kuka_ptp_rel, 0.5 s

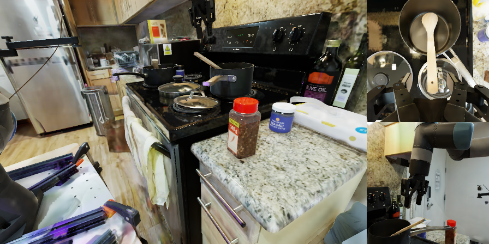R joints -175 -73 73 -100 -91 7, 642 186 233, 17 -1 -99, -4 -100 0, 57. Camera 275 -385 213, 38 82 -43, 89 -44 -6

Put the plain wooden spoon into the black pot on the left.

PTP_REL {A1 -1.12, A2 7.59, A3 -4.19, A4 8.36, A5 1.16, A6 -1.83}
GRIP(46.5)
